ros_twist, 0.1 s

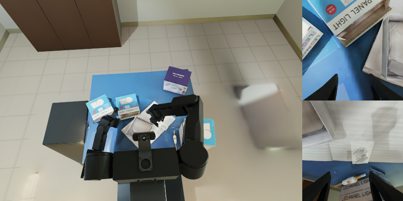R 378 -110 72, -26 -25 -93, 71 -70 -1, 57. L 397 216 125, 38 -20 -90, -46 -89 0, 45. Camera -139 -20 1330, 50 -3 -87, -7 -100 -1

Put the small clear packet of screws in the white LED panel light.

right_twist: {linear: {x: -0.001, y: -0.049, z: -0.005}, angular: {x: -0.03, y: 0.05, z: 0.15}}
right_gripper: {position: 0.058}
left_twist: {linear: {x: 0.000, y: 0.000, z: 0.000}, angular: {x: 0.00, y: 0.00, z: 0.00}}
left_gripper: {position: 0.046}
